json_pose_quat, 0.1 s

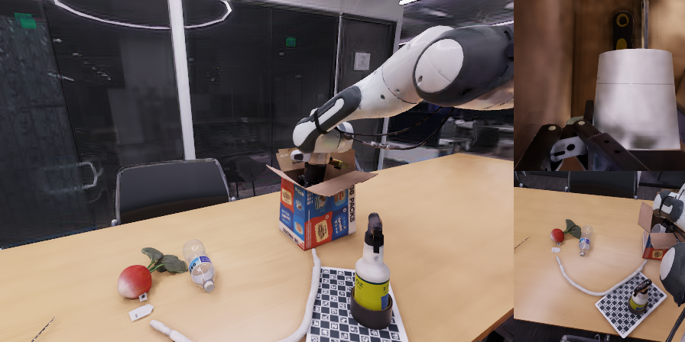R 745 -68 107, 3 6 -100, -99 -12 -4, 73. Camera 56 434 501, 88 -38 -29, -40 -92 -2
{"arm": {"position": [0.745, -0.068, 0.107], "rotation": [0.032, -0.750, 0.661, 0.008], "gripper": 0.073}}

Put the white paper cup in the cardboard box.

{"arm": {"position": [0.742, -0.073, 0.095], "rotation": [0.033, -0.748, 0.663, 0.005], "gripper": 0.072}}
